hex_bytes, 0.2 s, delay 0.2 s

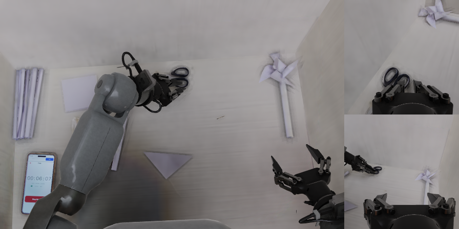R 280 1115 201, -26 60 76, 95 1 31, 89. L 28 1304 426, 58 74 33, 50 0 -87, 21. Camera 1325, 0 97 25, 100 0 0

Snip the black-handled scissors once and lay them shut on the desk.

8008008008008008000007FB7F781B8017F7808CE1
